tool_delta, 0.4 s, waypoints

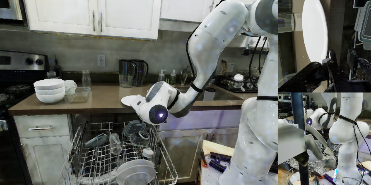R 23 364 725, -17 41 90, 9 91 -40, 22. Camera 390, 2 33 94, 100 -6 0

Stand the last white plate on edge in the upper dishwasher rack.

R501490522508501502499
